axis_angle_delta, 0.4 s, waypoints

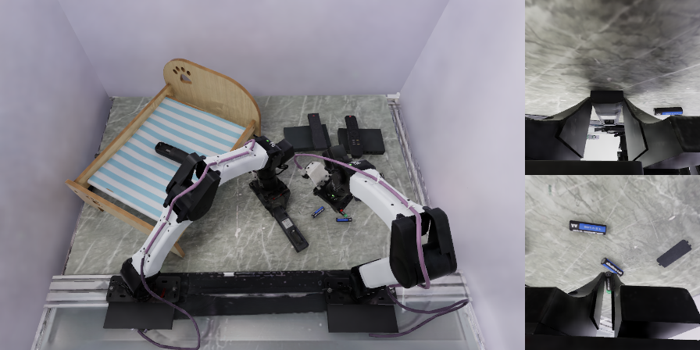R 238 -252 68, 20 5 -98, 76 -64 12, 9. L 254 -73 18, -20 -13 -97, 52 -85 1, 41. Camera -168 -15 958, 50 -1 -86, 1 -100 2

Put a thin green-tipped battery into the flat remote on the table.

right position: -3.3 9.1 1.3; rotation: 0.54 -0.23 -0.81 26.1; gripper: 0.0
left rotation: -0.92 -0.38 -0.07 0.1; gripper: 0.0
